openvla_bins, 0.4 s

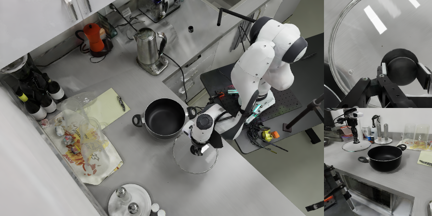R 181 213 1341, 2 47 88, 9 88 -47, 47. Camera 1447, 0 -45 -89

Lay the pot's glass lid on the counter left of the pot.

129 145 156 128 128 128 18
